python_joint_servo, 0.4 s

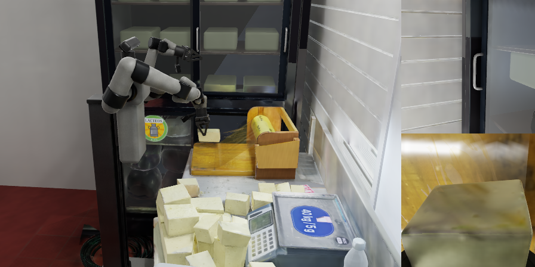R joints -59 -36 -90 -56 -34 0 -84, 295 296 112, 18 -16 -97, 1 99 -17, 58. L joints 27 55 119 -127 -11 -86 -72, 245 435 494, 90 33 -29, -35 94 -1, 89. Camera 498 -1750 857, -10 93 -34, 99 11 0
right.servo_j([-1.025, -0.630, -1.571, -0.976, -0.590, 0.002, -1.473])
right.gripper.move(0.058)
left.servo_j([0.477, 0.961, 2.070, -2.220, -0.184, -1.503, -1.260])
left.gripper.move(0.089)

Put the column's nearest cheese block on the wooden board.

right.servo_j([-1.001, -0.638, -1.587, -0.953, -0.599, -0.009, -1.456])
right.gripper.move(0.042)
left.servo_j([0.473, 0.958, 2.067, -2.214, -0.188, -1.511, -1.257])
